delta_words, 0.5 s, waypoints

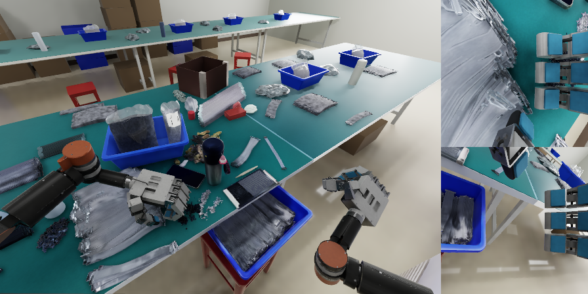R 416 555 445, -27 75 61, -96 -14 -25, 41, tips -100 -62 138, -102 -116 138, -76 -133 134, -50 -149 131. L -194 632 341, -7 100 0, 92 7 38, 13, tips -99 72 131, -85 93 120, -60 109 118, -33 120 109. Base. Head 0 41. Camera 655, 0 66 75, 100 -1 0

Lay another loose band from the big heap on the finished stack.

R right 0 open 2t500499500i501501500m501501500r500500500 L down 3 away 3 tipaway 0 open 1t500500500i500500500r500499499 B500500500
